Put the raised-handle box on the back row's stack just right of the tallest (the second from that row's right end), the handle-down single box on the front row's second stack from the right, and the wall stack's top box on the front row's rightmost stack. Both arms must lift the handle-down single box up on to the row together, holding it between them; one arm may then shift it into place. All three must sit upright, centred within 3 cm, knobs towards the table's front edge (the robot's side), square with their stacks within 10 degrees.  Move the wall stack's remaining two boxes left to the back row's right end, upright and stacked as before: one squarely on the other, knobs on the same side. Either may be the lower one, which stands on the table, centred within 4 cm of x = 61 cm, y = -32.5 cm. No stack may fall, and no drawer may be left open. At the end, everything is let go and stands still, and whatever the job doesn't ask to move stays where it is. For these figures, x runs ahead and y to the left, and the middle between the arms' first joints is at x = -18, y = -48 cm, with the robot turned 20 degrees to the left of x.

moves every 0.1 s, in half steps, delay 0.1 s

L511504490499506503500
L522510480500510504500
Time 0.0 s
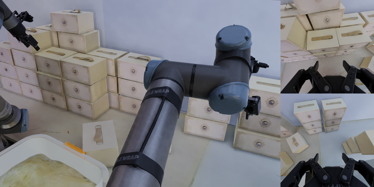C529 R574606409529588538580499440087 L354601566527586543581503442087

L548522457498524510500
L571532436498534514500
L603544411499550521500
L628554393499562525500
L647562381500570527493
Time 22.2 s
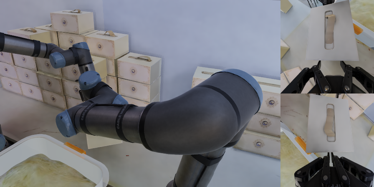C529 R461657454504594533595486528010 L445658510525593472405517472072

R518306522530470512500 L476308487497476499500
R516306532533468513500 L471306494497474499500
R511306541534468515500 L468306502497472499500
R507310559535466516500 L459310516499470498500
R499312574536464518500 L452314530499470498500
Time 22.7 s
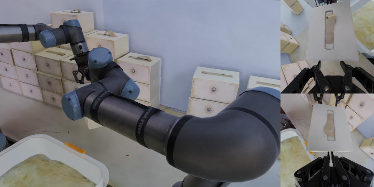C529 R464630457493588546590486540010 L441630510528593476410517460072

R489324597537462520500 L442326549499468498500
R481334616537462520500 L432336567499468498500
R471356641535460521500 L422358587499466498500
R464374658534460523500 L417374603499466498500
R456398673534462523500 L411400617499466498500
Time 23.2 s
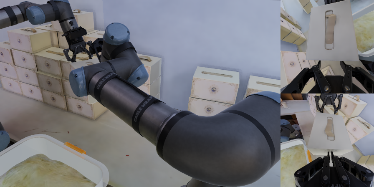C529 R463605471475578557583487555010 L432606519532593481418517446072

R449420686531462523500 L407418628499468498500
R443442693529464523500 L407440637499470498500
R439460697527466523500 L405458642499472498500
R435476699524468522500 L407472646499474498500
R433488700520468519500 L408484648499474498500
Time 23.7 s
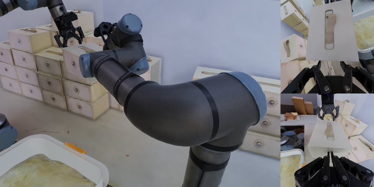C529 R457594497455565562573487567010 L417595539534593487428517433072

R430496702517470516500 L409492650499474498500
R429500700516470514500 L409496650499476498500
R429502700512472512500 L409498650499476498500
R427502701509472509500 L409498651499476498500
R428502698505472506500 L410498649498476496500
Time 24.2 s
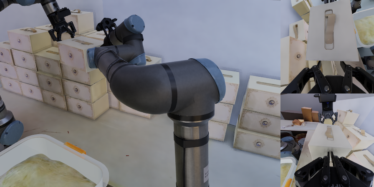C529 R448593526441555559563486576010 L403594563536593492438517424072

R426504699504474505500 L411498651498476496500
R426510690502474504500 L415504644498478496500
R427516683501478502500 L417508639499478498500
R430528657501482502500 L428522620499484498500
R433540631500486500500 L436532605499488498500
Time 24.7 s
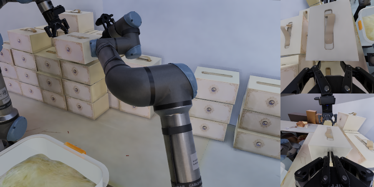C529 R438593555433553552553486584010 L389594585537593496448517416072

R446546594500492500500 L453538577499494498500
R458550563 L467542552
R469546537 L482538531
R478540520 L492534515
R485528510 L498524505
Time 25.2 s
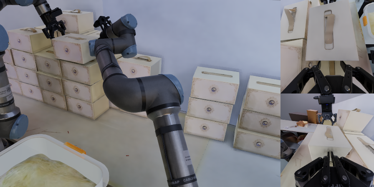C529 R432599569431553549550487586010 L382600597537593497451517414072

R488516503 L503514501
R490510503 L505508497
R491508500 L505504497
R491506500 L505500496
R491504500 L505500496
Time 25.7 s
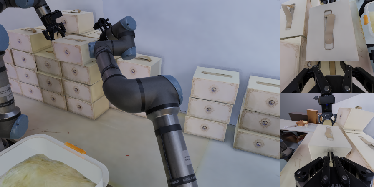C529 R431602570431553549550487586010 L381602598537593497451517414072

R491504500 L505500496
R491504500 L506498495
R491504500 L506498495
R491504500 L506498495
R491504500 L506498495
R491504500 L506498495
R491504500 L506498495
R491504500 L506498495
R502502495 L496496500
R514502488 L486494507
R537506475 L471472514
R559504462 L460450522
R595522444499510498500 L479408512502498504500
R617540429496520497500 L505372497505498506500
R638562414494532496505 L561384466510496515500
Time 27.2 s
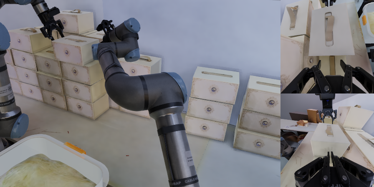C529 R437603566431553549550487585010 L378597600537593497451517415072

R651580404492540497505 L610408439516494523500
R661590397492546497507 L649444418519492531500
R665596392492548497507 L672470405523490533500
R667598391493550499500 L684482398525488537500
R667600391493550499500 L689488394527488536500
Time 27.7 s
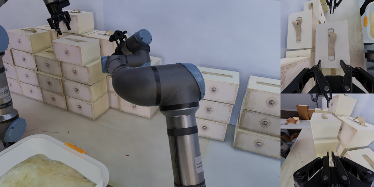C529 R459615552443557559566489574015 L394585591525597505451517414072

R666600389495550498500 L693492394527488538500
R666600389496550500500 L693496394527490538500
R666600389496550500505 L693502394527490538500
R667600391498550501505 L691506395527490538500
R667598391499550503507 L652542414522492531500
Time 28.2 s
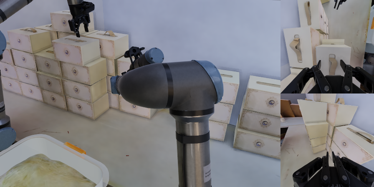C529 R484630536460559570583491555017 L423585576505598518452518414072

R667598391501550502507 L613576436519494524500
R669598390501550502500 L562604463512496516500
R669598390502550504500 L524622486509496509500
R669598390504550503500 L492606502504498505500
R666598389504552505500 L470582512
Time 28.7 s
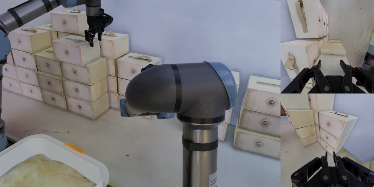C529 R509646520479559578595492532024 L438596567492596527453520414072

R666598389506552504505 L460550518
R666598389507550505505 L455528522
R666598389509550505507 L445514529
R666600389509550505507 L436506534
R666600389511550504505 L424502540
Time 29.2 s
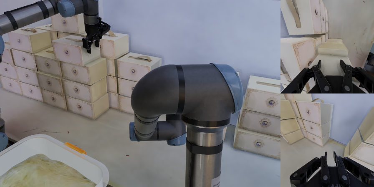C529 R534660504499556583600494506028 L433604570491596528453520414072

R668600389512550505500 L414500547
R668600389513548505500 L407498550
R668600389513548505500 L403498552
R668602424513544505500 L400498551
R668604460513542505500 L399498552
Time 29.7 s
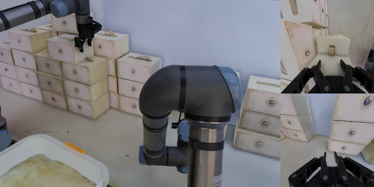C529 R559675488519551584598497480033 L420605577492596527453520414072

R642590517511532504500 L399498552
R616574563508522503500 L399498552
R582554576505512502500 L399498552
R557538575503506501500 L399498552
R535524554 L408498548
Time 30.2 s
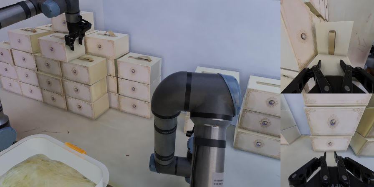C529 R579688490531547583594500465033 L405605585492596527453520414072

R521516534 L418498542
R511508519 L434498534
R505506511 L449498527
R503504505 L467498519
L478498511
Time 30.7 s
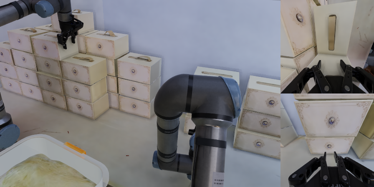C529 R582690495531547582593500464033 L394605591492596527453520414072

L487498506
L493498504
L496498502
hold
hold
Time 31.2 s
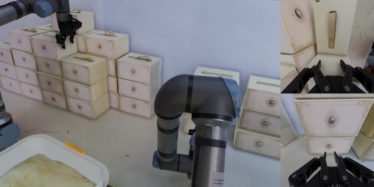C529 R582690496531547582593500465033 L392604592492596528453521414072

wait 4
R504502507 L512498492
R505504515 L524496486
R512510534 L558486465501502497500
R520516550 L590478447502502495500
R520516555 L627470427504502489491
R521514552 L654462409506502486491
R518508545 L679462401506502481485
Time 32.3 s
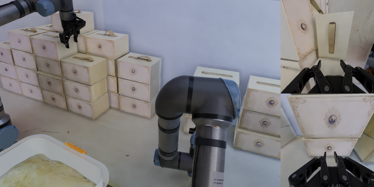C529 R584692501531547582593500465033 L402602586494596529453523415072

R514506538 L693464399507504479485
R512504530 L706472403508504476482
R511502526 L714480409509504473488
R507502519500500500467 L719492419509504473484
R504502513500500500467 L722502426509504473487
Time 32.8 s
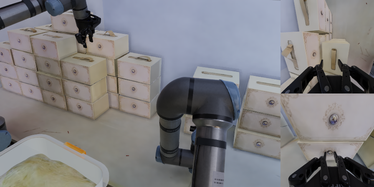C529 R586692506531547582593500464033 L430597572505594533455532417056

R504502507500500500467 L725514436509504473484
R502502504 L727522444507504474488
R499496503500500500480 L729532454507504474484
R497492504500500500480 L729540463508502476488
R483492511500500500480 L730546469508502476485
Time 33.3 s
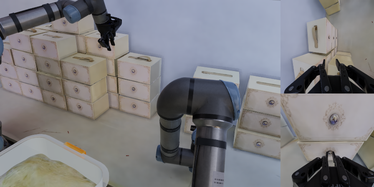C529 R586693507531547583594500465020 L464598563519591537458542419041

R468492516 L730552474508502476488
R448492526500498500490 L729554477508504476485
R432492533 L730556478507504474488
R421494539502496499490 L715554479506504477486
R416494541 L700552482506504477489
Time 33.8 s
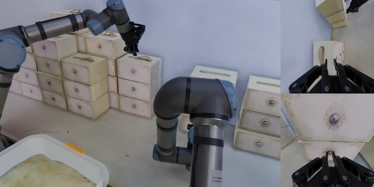C529 R582692509531547582594500465020 L498605560531586541463550422026

R416496541 L661542483505502482490
R418498542500500500490 L625534487505502487494
R433500535 L582524491503500492500
R445502529500504500490 L548516494
R463502520500502500516 L527510496
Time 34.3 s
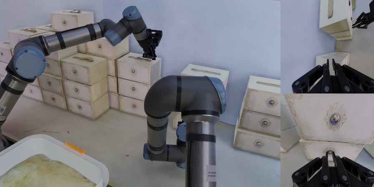C529 R570692515531547583594500465020 L520611558539582542466555424016

R478500513500502500516 L514506497
R486500507500500500516 L508506498
R491498504500500500516 L505506497
R496500502500500500511 L504506498
L502504499
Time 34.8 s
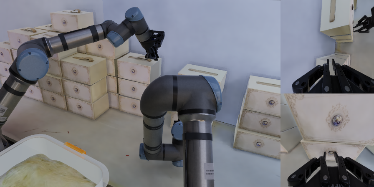C529 R566692517531547582594500465036 L523612558539581543467556424015

hold
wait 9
R498500496499498498500
R498500492498496496500
R495500480495488489500
R493500468491482482500
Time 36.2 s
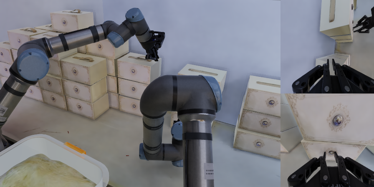C529 R566692517531547582594499465036 L523612557539582543467556424015

R495496453487470473500
R495496440483462466500
R511490437481452456500
R526486434478444451500
R549480440478438446500
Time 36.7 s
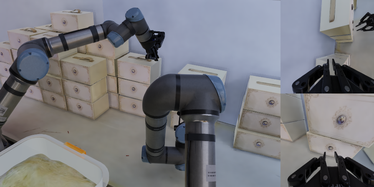C529 R566692510525549583597483481036 L523612557539582543467556424015

R566476443479434443500
R577472449482432440500
R584470450484432441500
R588466452486430440505
R591466453489430441505
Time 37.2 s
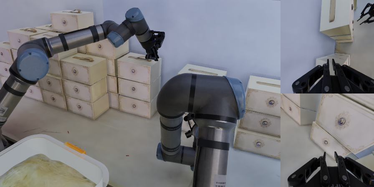C529 R575689502511553584588455517036 L523612557539582543467556424015

R591466453491430440507
R593466454493428441507
R592466455496430442500
R591466458499430443500
R583474479502438450500
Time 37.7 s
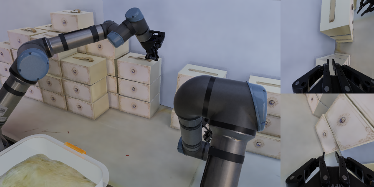C529 R589685495497557582558434547043 L523612557539582543467556424015

R578480500503444456500
R560492531502460468500
R545508556501474479500
R532516574501484488500
R524522584501492493500
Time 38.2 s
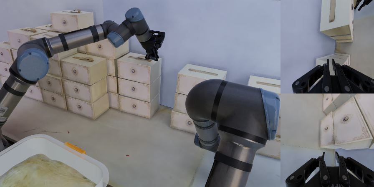C529 R599682497488557581530424558043 L523612557539582543467556424015

R520524590
R515526593
R515526595
R515526595
R505522582
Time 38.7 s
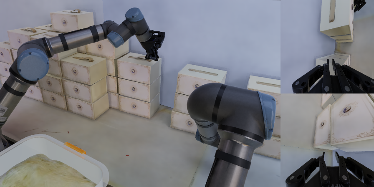C529 R603686510487557581526423558043 L523612557539582543467556424015

R497520571
R486514554
R477510540
R465506537
R452502539
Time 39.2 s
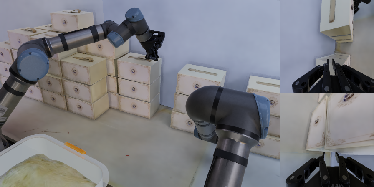C529 R602688520487557581526423558043 L523612557539582543467556424015

R443500543
R436500547
R433500549
R432500551
R430500552
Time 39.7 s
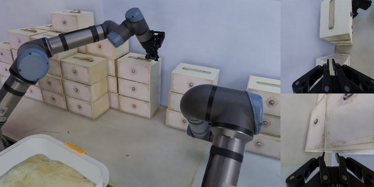C529 R594688526487557581526423559043 L523612557539582543467556424015

R430500552
R430500552
R432500551
R440500545
R450500538
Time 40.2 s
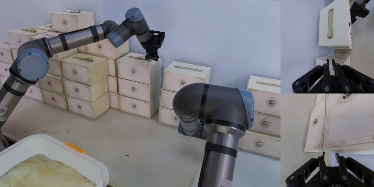C529 R584688534487558581526423559043 L523612557539582543467556424015

R477500522
R501500506
R531488481499498503507
R552476457499498503507
R541430433497496508514
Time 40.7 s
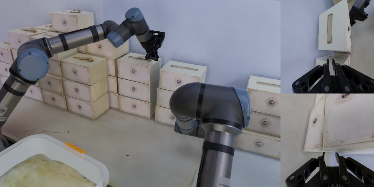C529 R582688536487558581527424559043 L523612557539582543467556424015

R520382419496496511514
R509340431494494514514
R505308446493494517513
R519294484491494518513
R532288515491494518512
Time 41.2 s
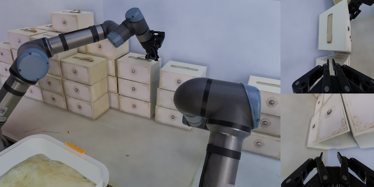C529 R586671527482559579530427561060 L523612557539582543467556424015

R541300538493496517511
R545314551494496514510
R540350545495496512506
R532384538495498509506
R521424525496498506500
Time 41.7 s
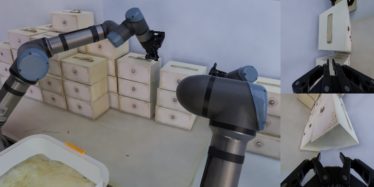C529 R591643532475560576534432565073 L523612557539582543467556424015

R513458514
R506478508
R504490503
R503496501
hold
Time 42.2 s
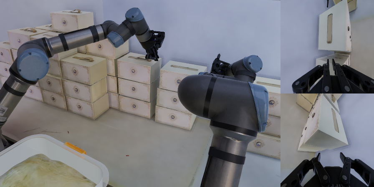C529 R593635534473560575535433566075 L523612557539582543467556424015

hold
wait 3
L505512502497502499500
L509522505496504500500
R490502503 L521550512490510498500
R483502506502498499500 L531574518486514498500
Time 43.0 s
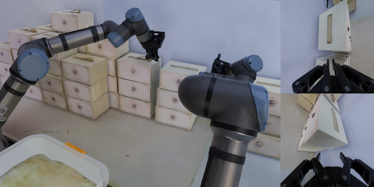C529 R593635534473560575535434566075 L523613557540582542467555424015

R470502511500496500500 L536586523486514498500
R458500514500494500500 L538588524487512497500
R459500516 L537578522491508500500
R462498514 L537568520496504500500
R468498511 L532548511
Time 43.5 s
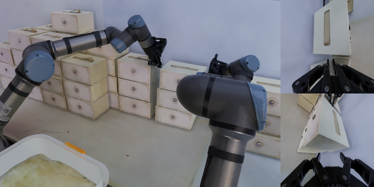C529 R589636536472560575534433567075 L528624560543584534462550422015

R472496511 L529528506
R478496509 L524516499
R479494508 L522508494
R485494505 L514506493
R490496503 L511504495
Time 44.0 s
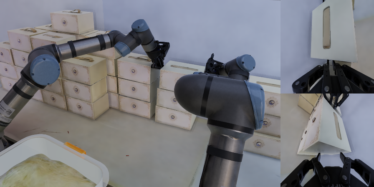C529 R586636538471560574533434567075 L533628561543584533462550422015

R493488499 L505496493
R491482495 L502490490
R488466488 L496472482
R482450482 L493458477
R482448482 L492454475
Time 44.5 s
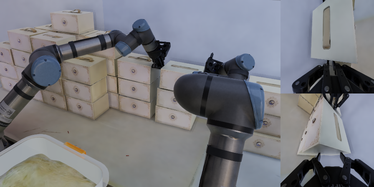C529 R585635537471561574533434567075 L533628561542584533462550422015

R482450482 L492450475
R485464487 L495462480
R488474493 L497472486
R489484496 L499482489
R491488500 L500488491
